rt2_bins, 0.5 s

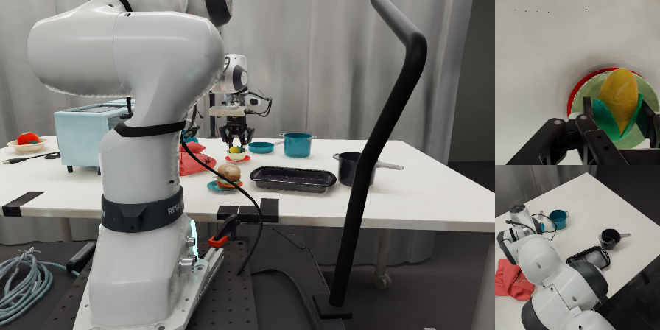R 731 -179 40, -1 -1 -100, 48 88 -1, 44. Camera -485 -121 338, 96 -8 -28, -8 -100 0

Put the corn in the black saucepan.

0 128 128 128 128 128 128 126
